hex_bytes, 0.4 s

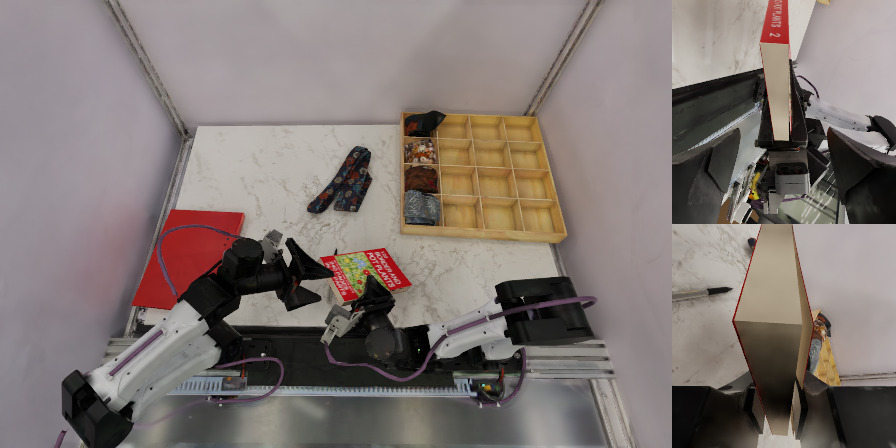R 50 825 307, -43 14 89, 36 -88 31, 19. L -56 770 285, 84 45 31, 37 -88 30, 84. Camera 955, -2 87 49, 100 3 0

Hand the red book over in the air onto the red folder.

81380D8037F780080BFFF80680589B7F5805801011
